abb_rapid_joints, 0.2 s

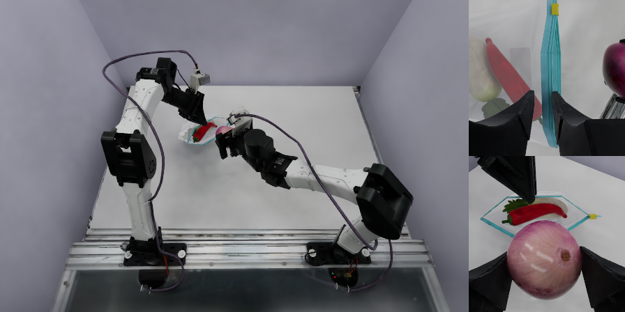R joints 53 95 60 23 18 4, 342 65 205, 80 56 -21, 57 -82 0, 75. L joints -6 122 121 -72 45 31, 424 152 185, 12 -73 -68, -73 -53 44, 22. Camera -117 43 856, 50 0 -86, -1 -100 0
T_ROB_R: MoveAbsJ [52.8,94.7,59.8,22.7,17.8,3.9], vmax, fine, tool0;
T_ROB_R: g_MoveTo 75.0;
T_ROB_L: MoveAbsJ [-6.4,122.1,120.6,-72.0,45.1,31.1], vmax, fine, tool0;
T_ROB_L: g_MoveTo 22.1;

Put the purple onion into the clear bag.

T_ROB_R: MoveAbsJ [52.3,97.3,61.7,23.1,16.8,3.4], vmax, fine, tool0;
T_ROB_R: g_MoveTo 69.9;
T_ROB_L: g_MoveTo 16.6;
